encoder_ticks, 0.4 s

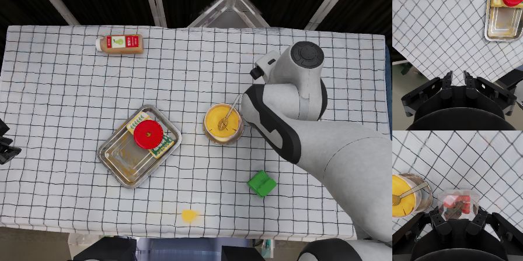R joints -13 32 12 -113 -11 143 -78, 613 -267 60, 0 -1 -100, 63 -77 1, 77. L joints 23 -5 5 -145 1 140 22, 395 466 172, 0 0 -100, -64 -77 0, 30. Camera 347 -50 911, 17 1 -99, 7 -100 0
1900,2407,2183,763,1923,3677,1156,77,2312,1988,2110,394,2060,3639,2304,30

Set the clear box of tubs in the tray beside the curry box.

1890,2350,2197,763,1945,3620,1142,37,2312,1988,2110,394,2060,3639,2304,30
